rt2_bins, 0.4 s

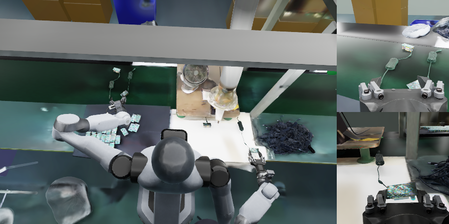R 222 -588 48, 93 -4 -36, -4 -100 0, 60. L 579 420 108, 84 36 -41, 39 -92 -1, 76. Camera -146 21 1279, 46 0 -89, 4 -100 2

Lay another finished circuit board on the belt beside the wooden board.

0 51 168 137 128 128 189 202 102 162 143 126 132 76 39
